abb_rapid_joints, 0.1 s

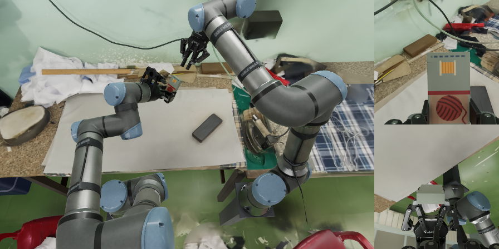R joints -61 -109 -60 -120 133 64, 460 5 440, -54 49 -69, -68 -74 0, 25. L joints -78 -61 -135 -41 49 44, 421 77 326, 53 -56 -64, -72 -70 1, 48. Camera -186 36 1078, 50 -3 -87, -4 -100 1
T_ROB_R: MoveAbsJ [-61.0,-108.6,-60.3,-119.7,133.4,63.7], vmax, fine, tool0;
T_ROB_R: g_MoveTo 24.5;
T_ROB_L: MoveAbsJ [-78.3,-61.4,-134.8,-40.9,49.3,44.2], vmax, fine, tool0;
T_ROB_L: g_MoveTo 48.2;

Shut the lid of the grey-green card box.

T_ROB_R: MoveAbsJ [-62.4,-99.6,-63.4,-121.0,114.8,59.1], vmax, fine, tool0;
T_ROB_R: g_MoveTo 42.7;
T_ROB_L: MoveAbsJ [-103.4,-76.5,-121.9,-49.7,77.0,28.7], vmax, fine, tool0;
T_ROB_L: g_MoveTo 7.5;
